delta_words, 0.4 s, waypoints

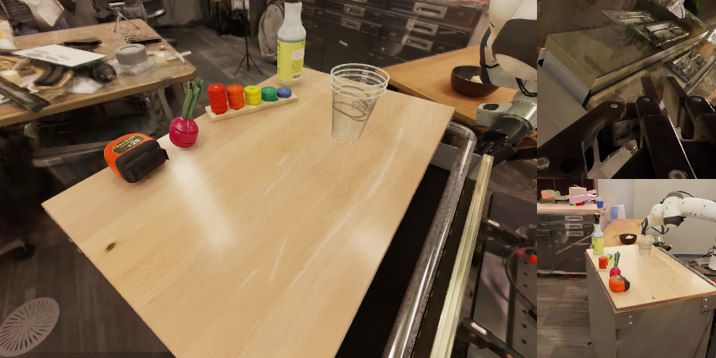R 507 454 487, -69 50 -52, 2 -71 -71, 14. Camera 302, 0 69 72, 100 1 0

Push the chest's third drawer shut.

R left 36 down 83 near 20 tipnear 5 tipright 4 close 14
